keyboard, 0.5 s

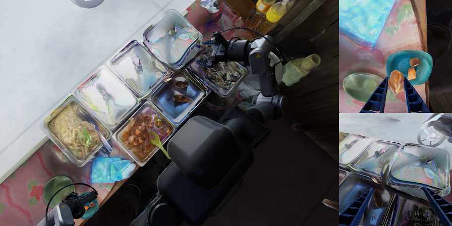R 165 761 449, -75 58 32, 39 -1 92, 101. L -475 945 -318, -10 99 -5, 53 1 -85, 28. Camera 1049, 0 98 17, 100 0 0

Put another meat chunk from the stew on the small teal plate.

L> a17 f27 s18 x6
